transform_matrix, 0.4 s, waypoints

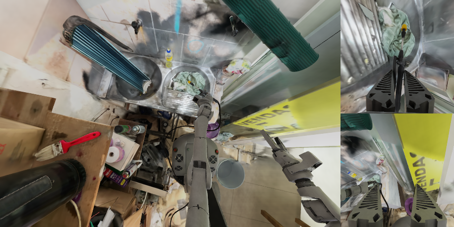R 348 -276 287, 78 -2 -63, -31 -88 -36, 119. L 655 7 39, 57 -28 -77, 70 -33 63, 36. Camera 360 295 974, 15 1 -99, 3 -100 -1
right matrix: 0.547 -0.309 0.778 0.348 -0.471 -0.882 -0.019 -0.276 0.692 -0.356 -0.628 0.287; gripper: 0.119
left matrix: 0.438 0.698 0.566 0.655 0.899 -0.333 -0.284 0.007 -0.010 0.633 -0.774 0.039; gripper: 0.036

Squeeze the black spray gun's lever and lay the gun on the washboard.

left matrix: 0.296 0.796 0.528 0.618 0.955 -0.256 -0.150 0.074 0.016 0.549 -0.836 0.056; gripper: 0.000
